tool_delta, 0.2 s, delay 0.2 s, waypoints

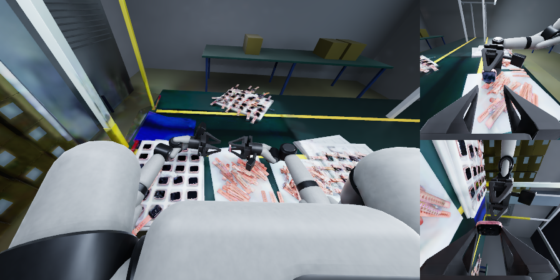R 115 462 417, -97 13 22, -13 -99 2, 43. L 56 453 412, 99 13 -2, -2 -2 -100, 49. Base. Camera 599, 3 71 70, 100 -4 0

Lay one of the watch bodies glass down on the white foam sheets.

R488496484515500496490 L498498489502485498501 B500500500
